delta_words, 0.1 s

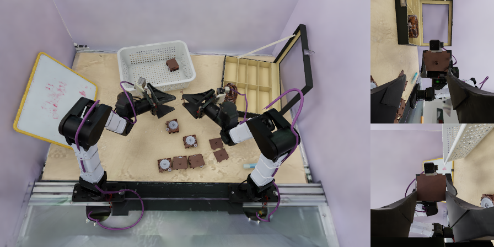R 40 803 527, -71 3 70, 3 100 0, 56. L -21 819 524, 87 3 49, 5 -100 -1, 80. Camera 975, 4 89 46, 100 -4 0

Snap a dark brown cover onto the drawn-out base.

R right 11 down 5 near 10 tipaway 8 ccw 10 tipright 14 close 41 L left 20 down 8 near 13 tipaway 18 cw 5 tipleft 7 open 7
